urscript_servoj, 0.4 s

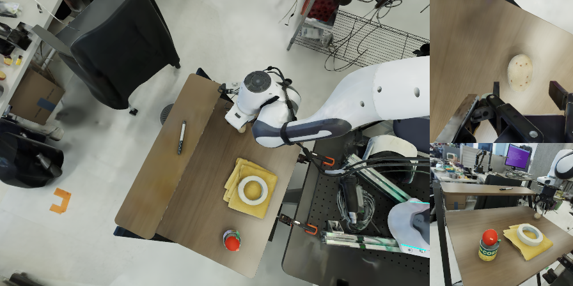R joints -26 51 14 -95 -17 144 -116, 647 -141 60, -1 1 -100, -92 -39 0, 70. Camera 643 166 949, 9 -21 -97, -92 -38 0
servoj([-0.4454, 0.8974, 0.2400, -1.6613, -0.3053, 2.5157, -2.0181])
rq_move(56)

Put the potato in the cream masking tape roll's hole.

servoj([-0.4306, 0.9657, 0.2213, -1.6152, -0.3236, 2.5457, -2.0271])
rq_move(58)
